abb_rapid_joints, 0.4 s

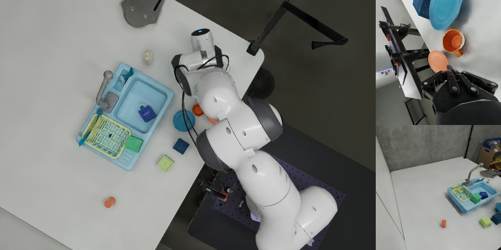R joints -20 57 -19 -97 20 105 84, 349 -259 47, -52 47 -72, 51 -50 -70, 2. Camera 391 -66 1319, 1 -4 -100, -88 -48 1
MoveAbsJ [-20.3,57.1,-19.2,-97.1,19.7,104.9,83.8], vmax, fine, tool0;
g_MoveTo 2.2;

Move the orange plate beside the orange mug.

MoveAbsJ [-21.0,58.7,-18.5,-96.4,20.8,109.3,83.5], vmax, fine, tool0;
g_MoveTo 0.1;
